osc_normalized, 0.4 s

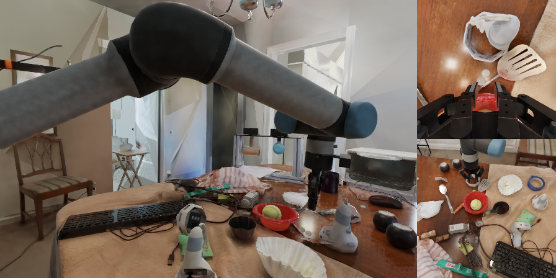R 837 -167 109, -2 6 -100, -97 -26 0, 25. Camera 187 -405 354, 67 74 -9, 74 -67 2

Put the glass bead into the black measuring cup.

[-0.003, 0.000, -0.134, 0.004, 0.004, 0.000, 0.42]
